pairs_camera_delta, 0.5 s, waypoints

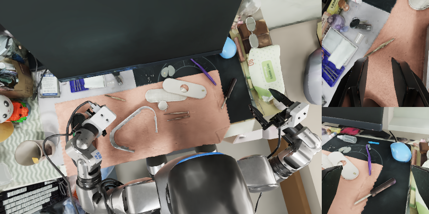R 316 -25 578, -58 -75 32, 81 -57 13, 82. L -183 11 629, 22 -55 81, 67 69 28, 26. Camera 750, 0 -8 -100

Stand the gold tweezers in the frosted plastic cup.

L: position x=+18 y=-37 z=+41 rotation rx=-18.5 ry=-19.6 rz=+31.1 grip=-1
